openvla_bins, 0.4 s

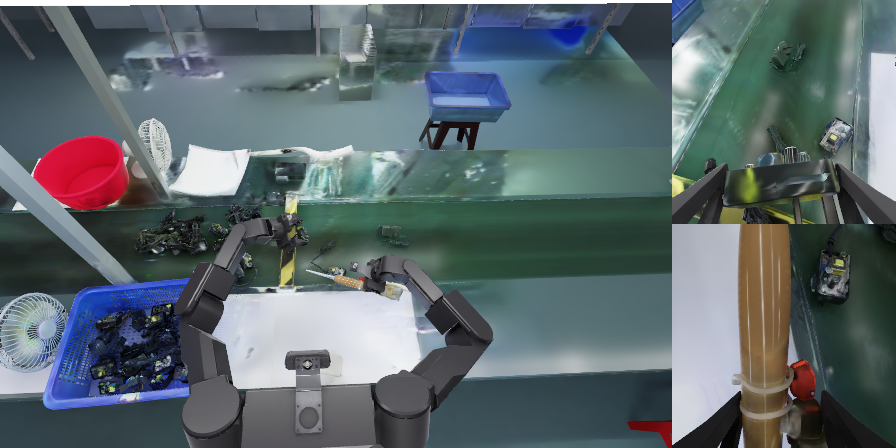R 109 209 1304, -36 42 83, 20 -84 51, 53. L -124 31 1300, 74 6 67, 29 87 -40, 74. Camera 1333, 2 -56 -83

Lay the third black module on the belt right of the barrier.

153 190 132 117 136 145 28 199 112 145 120 116 113 85
